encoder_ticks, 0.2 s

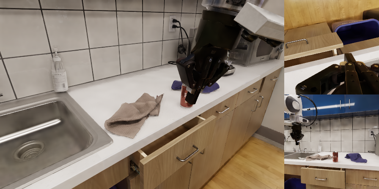R joints 3 -20 11 -144 12 136 15, 460 130 389, 18 13 -97, 19 97 17, 0. Camera 282 413 542, 71 -58 -41, -64 -77 -1
2077,1825,2176,413,2186,3594,2215,0

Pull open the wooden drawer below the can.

2058,1883,2157,427,2159,3638,2164,0
